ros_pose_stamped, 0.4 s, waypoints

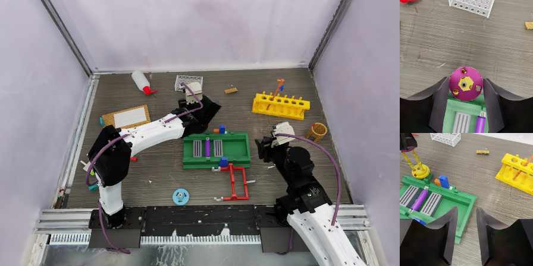R 225 -223 202, 92 34 -19, 34 -94 0, 27. L 382 19 158, 85 17 -49, 20 -98 2, 48. Camera -171 -29 950, 50 2 -87, -1 -100 -3
right_pose: {position: {x: 0.2253, y: -0.2231, z: 0.2019}, orientation: {x: -0.760, y: -0.134, z: -0.626, w: 0.112}}
right_gripper: {position: 0.0272}
left_pose: {position: {x: 0.3823, y: 0.0190, z: 0.1580}, orientation: {x: -0.859, y: -0.093, z: -0.502, w: 0.043}}
left_gripper: {position: 0.0485}

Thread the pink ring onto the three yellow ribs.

right_pose: {position: {x: 0.2253, y: -0.2231, z: 0.2021}, orientation: {x: -0.760, y: -0.134, z: -0.626, w: 0.112}}
right_gripper: {position: 0.0276}
left_pose: {position: {x: 0.3830, y: 0.0218, z: 0.1578}, orientation: {x: -0.854, y: -0.106, z: -0.507, w: 0.048}}
left_gripper: {position: 0.0349}
